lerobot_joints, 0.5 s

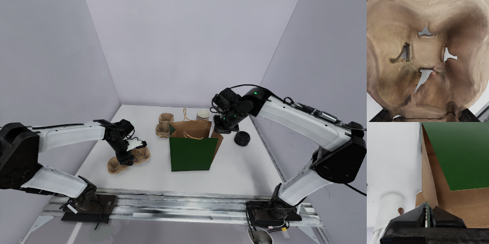R joints 48 91 94 -72 10 44, 255 -152 252, 36 16 -92, -8 99 14, 4. L joints -26 78 45 -50 4 32, 203 289 72, 7 -11 -99, -85 -53 0, 70. Camera -177 12 696, 74 0 -67, 3 -100 3
{"right_j1.pos": 48.4, "right_j2.pos": 91.0, "right_j3.pos": 94.2, "right_j4.pos": -71.7, "right_j5.pos": 9.6, "right_j6.pos": 44.1, "right_grip.pos": 4, "left_j1.pos": -25.6, "left_j2.pos": 78.2, "left_j3.pos": 44.8, "left_j4.pos": -50.2, "left_j5.pos": 4.3, "left_j6.pos": 31.6, "left_grip.pos": 76}

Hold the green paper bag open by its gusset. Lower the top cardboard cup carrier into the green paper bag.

{"right_j1.pos": 48.4, "right_j2.pos": 91.0, "right_j3.pos": 94.2, "right_j4.pos": -71.7, "right_j5.pos": 9.6, "right_j6.pos": 44.1, "right_grip.pos": 3, "left_j1.pos": -20.2, "left_j2.pos": 67.9, "left_j3.pos": 65.6, "left_j4.pos": -72.2, "left_j5.pos": 19.5, "left_j6.pos": 40.5, "left_grip.pos": 71}
